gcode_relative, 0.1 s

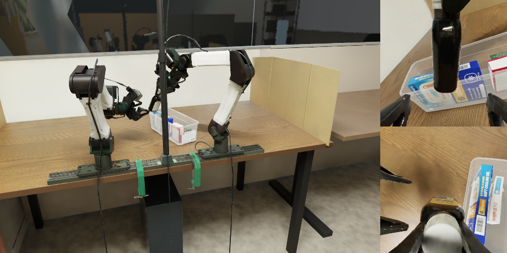R 264 -33 239, 55 43 -71, 51 -85 -12, 29. L 262 50 176, 42 -89 -18, -87 -33 -37, 65. Camera -1024 196 577, 89 -26 -36, -29 -96 0

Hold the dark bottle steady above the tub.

T1 G91 G1 X0.0 Y0.0 Z0.0 A0.0 B0.0 C0.0 S18.9
T2 G91 G1 X0.8 Y-1.8 Z0.1 A0.1 B0.0 C-0.1 S66.0
